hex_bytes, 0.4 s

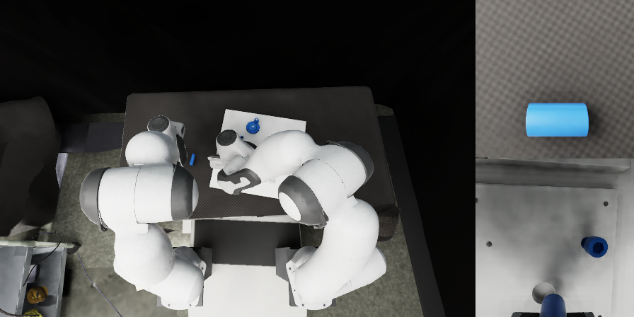R -10 1124 327, 11 99 -13, 98 -13 -17, 15. L -256 1083 390, 1 100 0, 19 0 98, 76. Camera 1173, 0 95 32, 100 0 0

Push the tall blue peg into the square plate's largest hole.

80B802806800800800FFF8008008008008007F3003
